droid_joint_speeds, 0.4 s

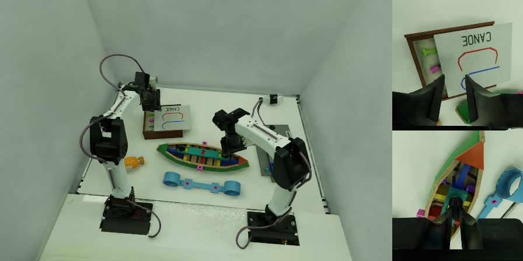R joints 38 104 86 -78 11 115, 258 -103 114, 4 -21 -98, -97 -24 1, 11. L joints -3 108 91 -38 8 -8, 466 254 142, 56 -17 -81, -1 -98 20, 36. Camera -195 21 944, 56 2 -83, 7 -100 2

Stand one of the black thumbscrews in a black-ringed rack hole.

[0.00, -0.05, -0.05, 0.27, 0.04, -1.30, 1.00, 0.00, 0.00, 0.00, 0.00, 0.00, 0.00, 0.59]
